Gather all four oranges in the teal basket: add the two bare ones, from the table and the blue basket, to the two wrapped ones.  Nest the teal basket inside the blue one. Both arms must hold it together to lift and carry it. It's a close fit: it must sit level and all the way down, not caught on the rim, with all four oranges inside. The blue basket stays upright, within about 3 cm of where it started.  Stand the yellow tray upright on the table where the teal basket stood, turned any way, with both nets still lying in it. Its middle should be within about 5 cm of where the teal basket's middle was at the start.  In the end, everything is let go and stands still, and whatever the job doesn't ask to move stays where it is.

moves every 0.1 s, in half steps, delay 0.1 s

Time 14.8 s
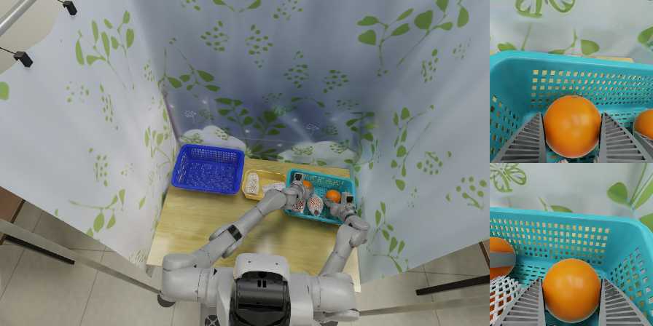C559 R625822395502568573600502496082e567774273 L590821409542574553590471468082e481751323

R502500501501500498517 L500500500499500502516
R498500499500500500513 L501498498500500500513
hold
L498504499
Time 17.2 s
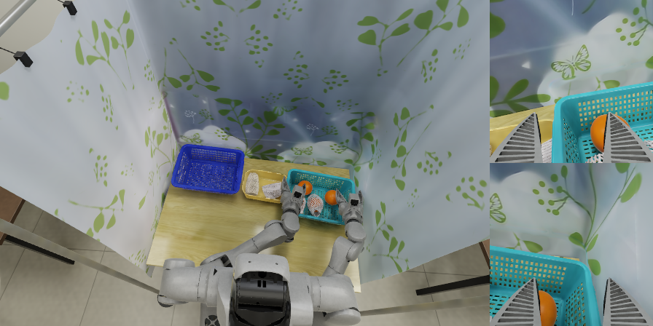C559 R638798392527549583596480481097e561773260 L569797407520542588595513472097e474767300

R505504503501500498500 L498510487499498502500
R508504502 L494508490501498503500
R508504502e512500488 L491504495500496504500
R506504501e514502488 L495502497e513502478
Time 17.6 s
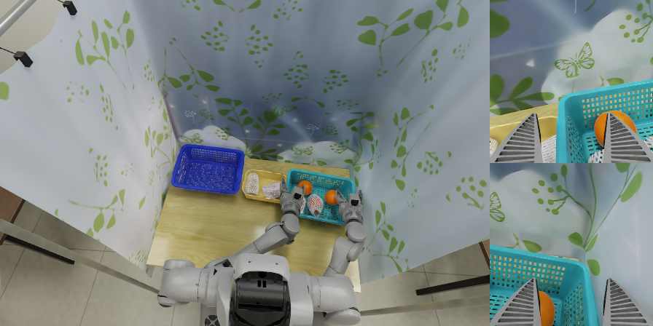C559 R639798393527548584596479481097e562773259 L568799405518543588595514473097e476768296

R504506498 Le511504481
R498506499 L506504494
R497506501 L504502498
R497504501
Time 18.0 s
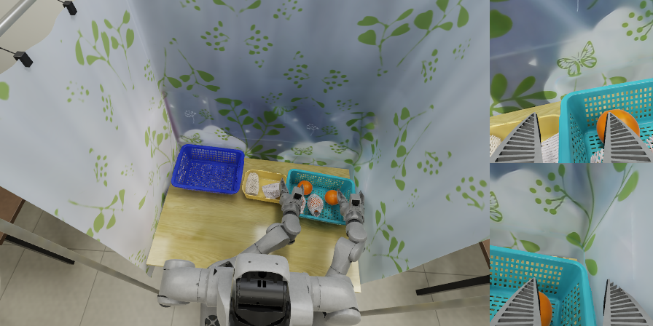C559 R640799393527548583596479481097e563774258 L568799405517544588595515474097e478768294

hold
hold
hold
hold
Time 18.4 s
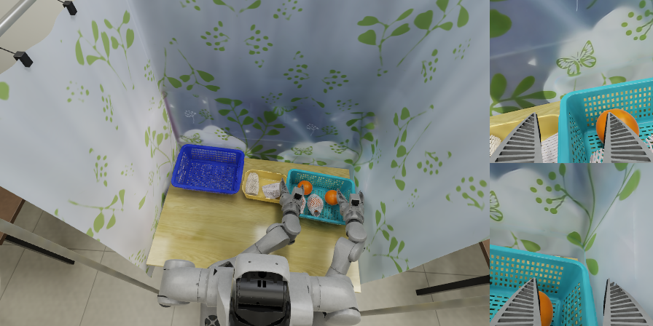C559 R640799393527548583596479481097e564774258 L568799405517544588595515474097e478768294

R517510503501500498460 L490510489500494504460
R534520506498500499460 L478520478498486511460
R543522507499502495462 L479526473498488508461
R531516511502502492488 L485524477499494502487e509506461
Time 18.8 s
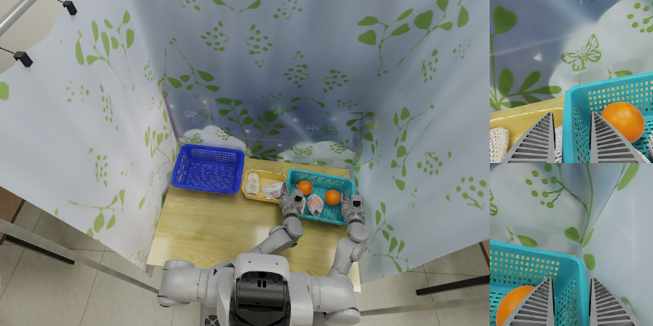C559 R643803393528549583596478481049e565774259 L566802402511545589596519479049e480768292

R520510510503502495495 L488516486500498500495e504508463
R512512507 L496520484
R512512507502502497500 L495514488
R512512507 L492512490
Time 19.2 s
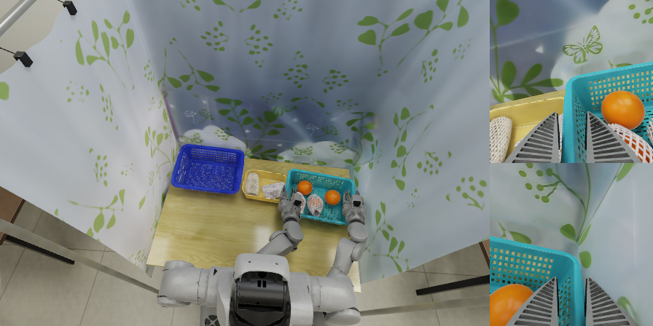C559 R647807395530547583595475480040e566774260 L564806399509545589596519480039e481769286

R506506506 L494508494
R506504506 L497506493e505502480
R507504504 L497506493e508502479
R507506504504500500500e509500493 L499512490
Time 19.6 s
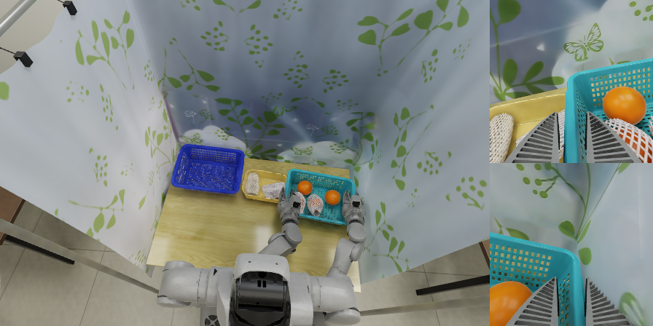C559 R647809395530547583595474480040e566774260 L563807398509545589596520480039e480770284

R507504504e509500493 L497510493
R510508499 L496508495
R507504500 L498506496
R505500499 L498504499
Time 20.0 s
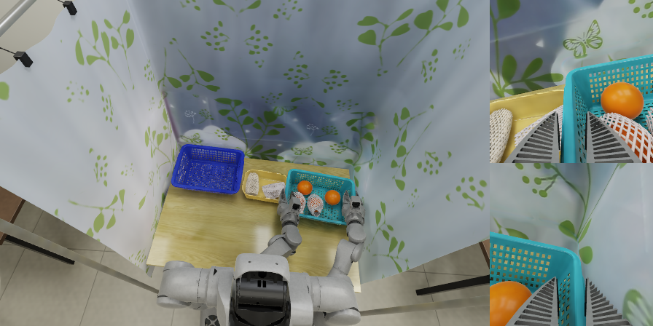C559 R648810396530546584595475479040e566774260 L563809396509545589596519480039e480770282

R505498499
R505498499
R505498499
R504498500
hold
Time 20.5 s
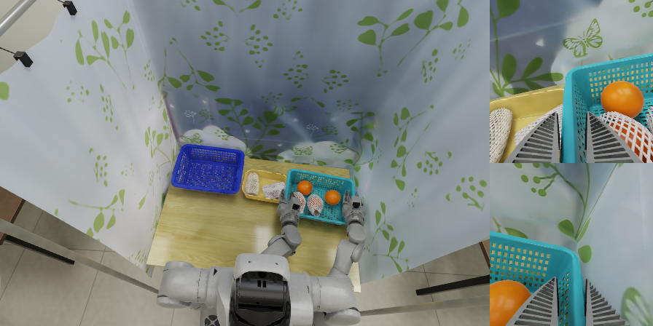C559 R648810396530546584595475479040e567774260 L563809396509545589596519480039e480770282

hold
R502498501500500500461 L500498500500498500461
R500498500500500500461 L500498500500498500461
R497500501502500501475 L503498499500500500477
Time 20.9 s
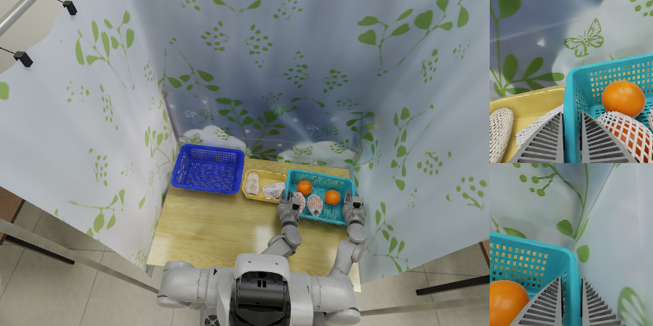C559 R649810396531546584594475479027e567774260 L562809396508545589596520481024e480770282

R497500501502500501475 L503500499500500500477
R497498501500500500475 L503500499500500500477
R497488501 L502488497
R499476502500498500490 L503476495
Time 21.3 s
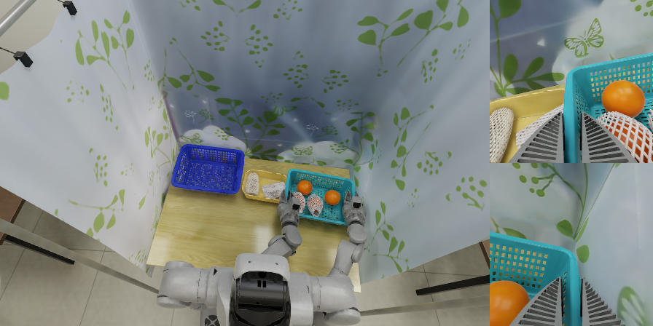C559 R649810395531546583595476479027e567774260 L562809396508545589596520481024e481770282

R497462505501496498490 L502460492500496500490
R498448508501494498490 L503450490501494498490
R499462506 L503464495
R499478506 L503480499e510498487
